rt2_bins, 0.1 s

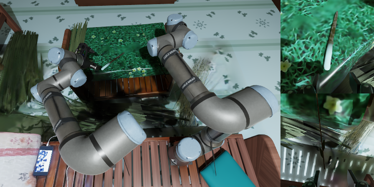R 479 -195 270, -21 -7 -98, 23 -97 2, 48. L 509 274 287, 45 -32 -83, -57 -82 1, 51. Camera -110 14 1075, 46 -1 -89, -4 -100 -1

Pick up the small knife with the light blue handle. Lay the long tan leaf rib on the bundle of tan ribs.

0 129 129 126 128 131 129 119 130 128 126 128 128 126 106
